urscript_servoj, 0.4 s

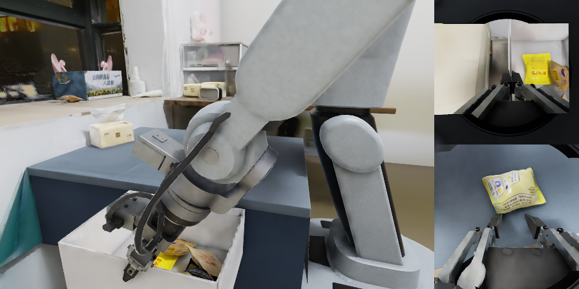R joints 21 2 -94 118 33 -11 -31, 279 -232 13, 14 52 -84, 97 -25 1, 50. L joints 20 3 63 -100 -88 2 -8, 365 524 -46, 56 1 -83, 1 -100 0, 3. Camera 132 790 272, 28 -92 -28, -96 -29 0
servoj([0.3643, 0.0298, -1.6478, 2.0540, 0.5760, -0.1980, -0.5417]) # right
rq_move(125) # right
servoj([0.3467, 0.0440, 1.1031, -1.7432, -1.5389, 0.0377, -0.1483]) # left
rq_move(247) # left

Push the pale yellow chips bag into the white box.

servoj([0.3369, 0.1954, -1.6437, 2.0939, 0.6939, -0.2706, -0.3815]) # right
rq_move(128) # right
rq_move(255) # left
